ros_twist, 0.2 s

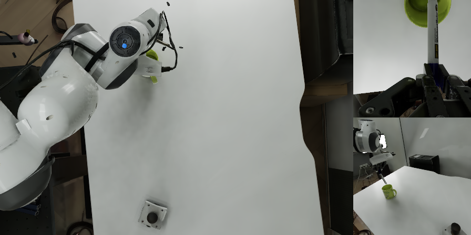R 489 366 218, 6 30 -95, -98 18 0, 15. Camera 572 21 1421, -1 7 -100, 100 -10 -1

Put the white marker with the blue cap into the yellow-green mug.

twist: {linear: {x: -0.002, y: -0.010, z: -0.017}, angular: {x: 0.39, y: -0.05, z: 0.03}}
gripper: {position: 0.000}
